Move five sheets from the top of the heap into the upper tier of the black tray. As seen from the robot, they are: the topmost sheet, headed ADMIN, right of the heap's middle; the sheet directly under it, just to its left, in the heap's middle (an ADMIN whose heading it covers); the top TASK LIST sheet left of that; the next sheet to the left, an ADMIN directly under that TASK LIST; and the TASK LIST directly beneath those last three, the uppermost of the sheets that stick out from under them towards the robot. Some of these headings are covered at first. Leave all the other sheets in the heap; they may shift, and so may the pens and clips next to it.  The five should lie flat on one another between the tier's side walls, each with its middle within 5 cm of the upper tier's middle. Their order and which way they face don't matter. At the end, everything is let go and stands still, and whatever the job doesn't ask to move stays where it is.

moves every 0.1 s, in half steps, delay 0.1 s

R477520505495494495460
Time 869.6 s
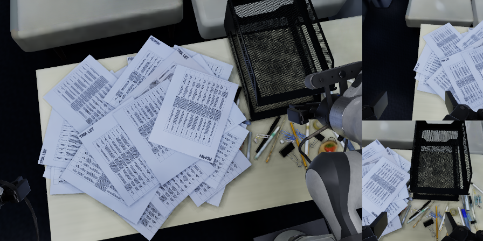C573 R575720331488588545596500526088e599670184 L402718283491588547597496526088e456672143

R456540510489490492460
R445548517485488492460
R449540519487490492460
R450538513487490490462
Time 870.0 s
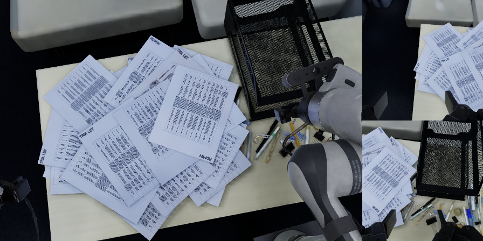C573 R566728333490592537594497533061e599663192 L402718283491588547597496526088e456672143

R450540511489490490472
R452542509491490491481
R452542507491490489491
R455538506493492489500
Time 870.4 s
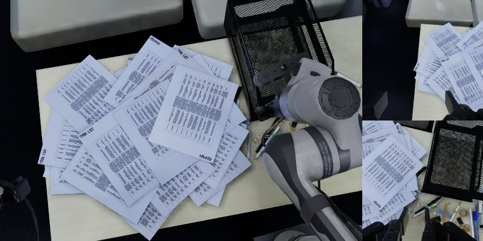C573 R556737334494596529591493541028e596655203 L402718283491588547597496526088e456671143

R461536507493496489500 L504526515494496497460
R465534503495496489500 L510550530488492496460
R460538500494494487500 L514566544486490496460
R473522502497496492500 L508534531494494497460
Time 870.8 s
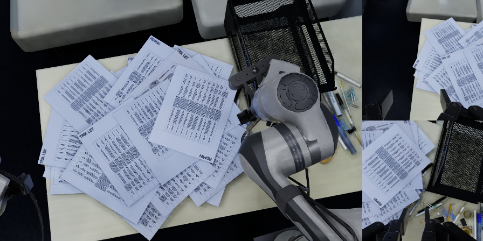C573 R548745334501597524588488546028e592650212 L403725286491591541595496530070e455667148

R478522501499498492500 L507530523494494497460
R474526496500498488500 L511542526491490495460
R461542490496498483500 L515566540487488494460
R474526500497498492500 L505538533494494497462
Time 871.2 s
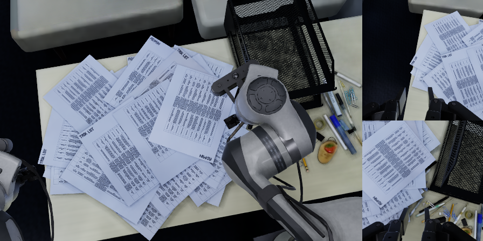C573 R542751333509597522585481549028e589648218 L405734292492593535593495536033e453659157

R482518501501500492500 L505530523494494497471
R479524493502498488500 L511540522491492495480
R464540485501498482500 L515564538487490494490
R477526495499500490500 L507538535492494497500
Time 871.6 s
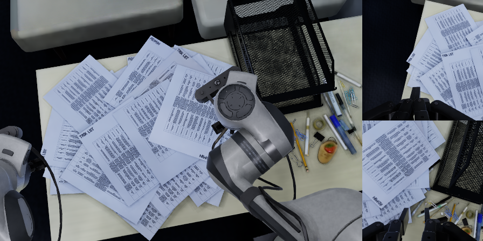C573 R537757331516596522583475550028e584646224 L407744297493596528591495541001e450652169

R484518498503500490500 L504530527492494499500
R481524489504500486500 L509540523490490497500
R467538479505500480500 L513564538486488496500
R479524493502500488500 L506540531492494497500
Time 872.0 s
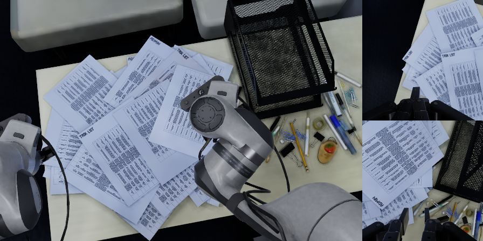C573 R532763329525594523580466550028e580645229 L409753303494598521588496547000e446647183

R486516496504500488500 L503530525494494497500
R484522486506500485500 L507538523490492497500
R470538472509500481500 L515564538486490496500
R480522487506502489500 L507542533492494497500
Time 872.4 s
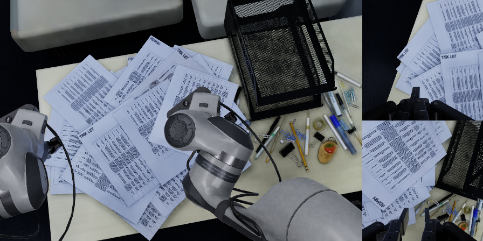C573 R528768325535590526576457549028e576645235 L411762309496599514585496552000e442645196

R487518490508502487500 L502532527494494499500
R482522481509502481500 L507538521492492497500
R472536466511502479500 L513560536488492496500
R474534472513504480500 L510564544490494497500
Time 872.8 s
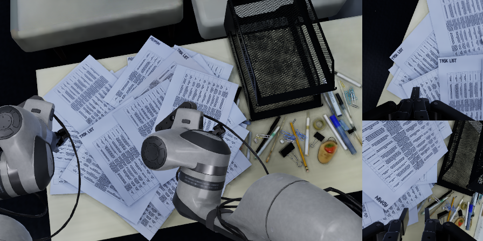C573 R524773321545584531570446546028e571645243 L413772315498600507582498557000e437645211

R479532475513504478500 L507556539494494499500
R474532470513502480500 L510546532494494499500
R474530472513502480500 L510552532494496499500
R477526475513502480500 L507550533496496497500
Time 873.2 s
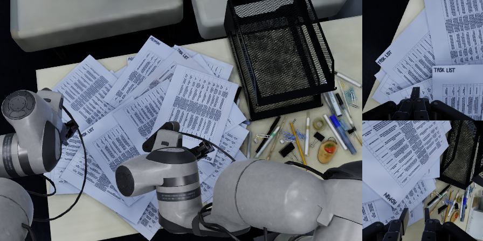C573 R520780314558573537562432539028e563649258 L415784322500600502580499560000e431648226

R476528470511502481500 L508546529
R484516486508502489500 L506526517
R491510493505502491500 L504518515
R491512491505502491500 L502518514
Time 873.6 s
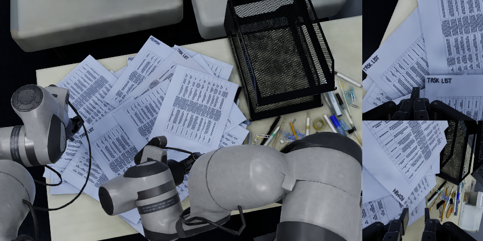C573 R516784309566563540554423533028e554656270 L416792327501600501579499561000e428652236

R486516484508502489500 L502526514498500502500
R488514488505500491500 L502522512
R491508495503500494500 L503512510
R495508495505502497500 L501510508
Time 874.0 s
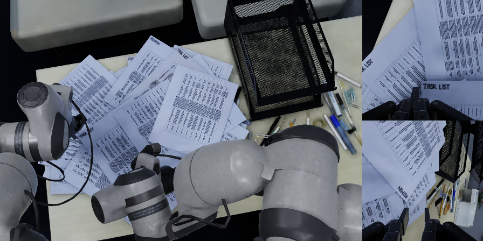C573 R514787306570557542549418530028e548660275 L417796329500600500579500561000e427655240

R495508493505502495500 L501514506
R493510491503500492500 L501516510
R491508495503500494500 L501514508
R494504499 L499506506
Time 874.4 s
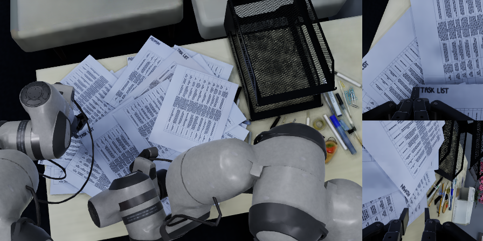C573 R513789305573554543546416528028e545663276 L418798331500600500579500561000e426656242

hold
hold
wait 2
L500506500500498500500
L500512500
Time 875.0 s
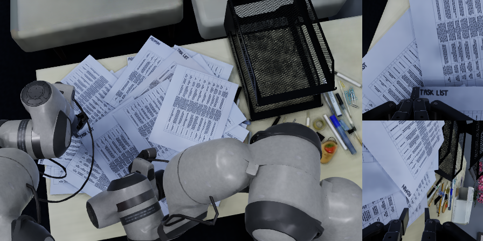C573 R513789305573553543546415527028e543664277 L418799331500600500579500561000e426656243

L500516500
L502516500
L500514500500498498500
L500514502
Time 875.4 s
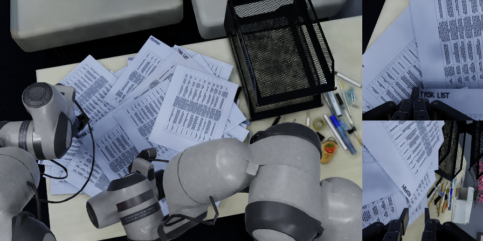C573 R513789305573553543545415527028e543664277 L418801331500600500578500562000e426657244

L500514502
L501512504
L502510502
L500510502
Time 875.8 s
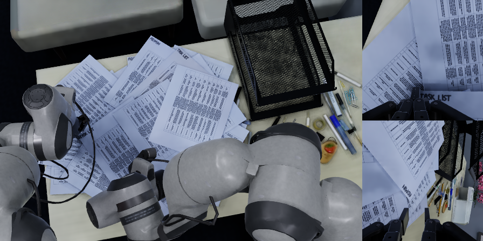C573 R513789305573553543545415527028e543664277 L418804331501600500578499563000e425658246

L500510502
L500510502
L500510502
L500512502
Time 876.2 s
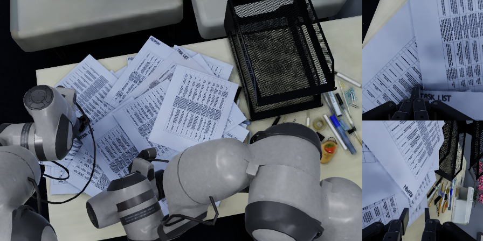C573 R513789305573553543545415527028e543664277 L418805331501600500578499563000e425659247

L500512502
L499510504
L499510504
L500510502
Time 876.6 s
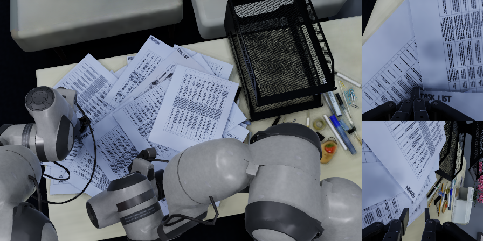C573 R513789305573553543545415527028e543664277 L418807331501600500578499562000e425660248

L500512502
L500512502
L500512502
L500500500
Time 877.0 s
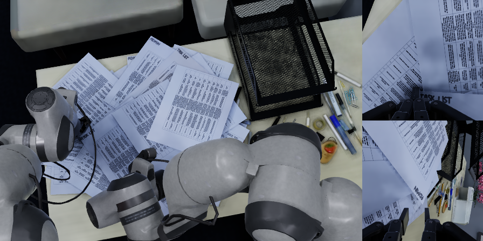C573 R513789305573553543545415527028e543664277 L418809331501600500578499562000e424661249

hold
hold
hold
hold
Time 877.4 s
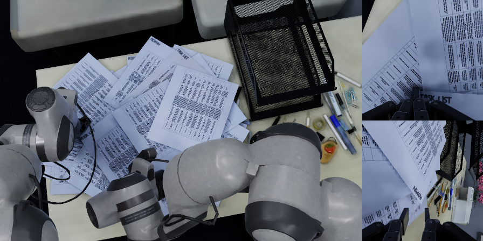C573 R513789305573553543545415527028e543664277 L418808331501600500578499562000e424661249

R521520511500498500500
R541538524500496500500
R554538532
R552522534500496502500
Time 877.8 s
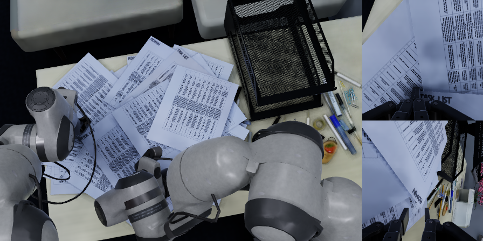C573 R518793308573552544544415528028e544664278 L418808331501600500578499562000e424661249

R527504520
R513502506
hold
hold
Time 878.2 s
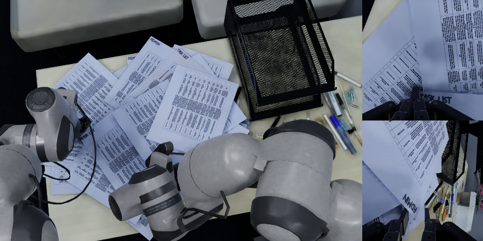C573 R524795311572553546545415528028e547663278 L418809331501600500578499563000e424661249

R498500500500502498472
R494500497503502496472
R493494495508500489475
R493486493511500481484
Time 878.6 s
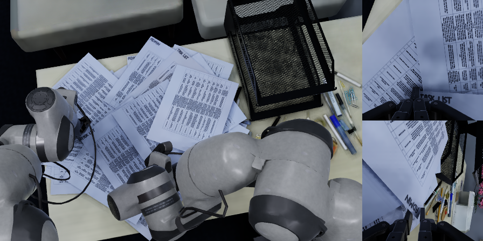C573 R524794311573551546543414527011e546664278 L418809331501600500578499563000e424661249

R493460495516500476494
R492442499516502474500
R496424497518502472500
R499418496518500470500
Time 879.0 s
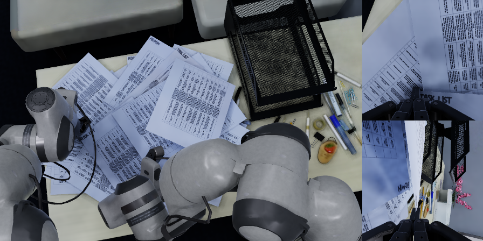C573 R523785311580531551527405516001e539668277 L418809331501600500578499563000e424661249

R500418498518500470499
R498420498518502470499
R498456500508502483499
R498492498
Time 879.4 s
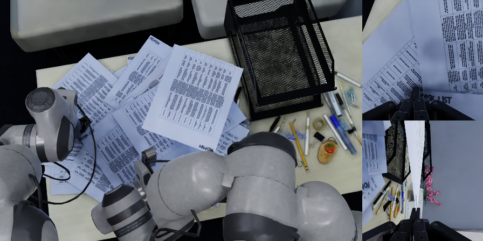C573 R522768311584508554507400504001e534669274 L418809331501600500578499563000e424661249

R502504500
hold
hold
hold
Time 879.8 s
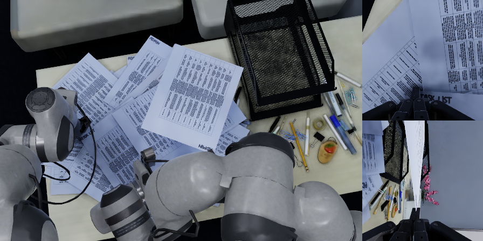C573 R522768311584507553506400504001e534670273 L418809331501600500578499563000e424661249

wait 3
R520486519505498495499
R537472538507494491499
R545468551508492489499
R546472549505492491499
R544472547507490491499
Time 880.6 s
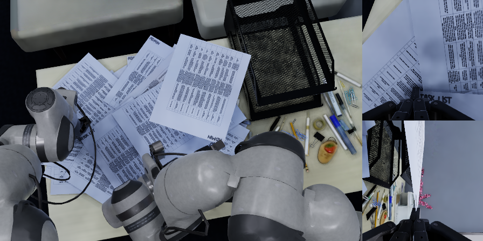C573 R530762318583499556499400499001e537667273 L418809331501600500578499563000e424661249

R544476545505490493499
R548480545503490492499
R550480545505490495499
R550484543505490495499
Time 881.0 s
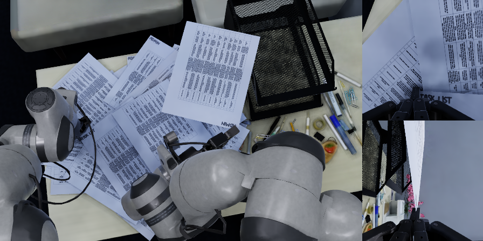C573 R539757326579492561494400495001e543662271 L418809331501600500578499563000e424661249

R551486539503490496499
R551488541500488498499
R553490540500488498499
R557492538500488500499
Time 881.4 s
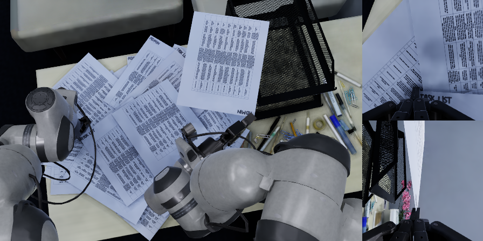C573 R551754335574489566492401493001e550657269 L418809331501600500578499563000e424661249

R557496538498488500499
R557498538498488500499
R557500538498488502499
R558502536498488502499
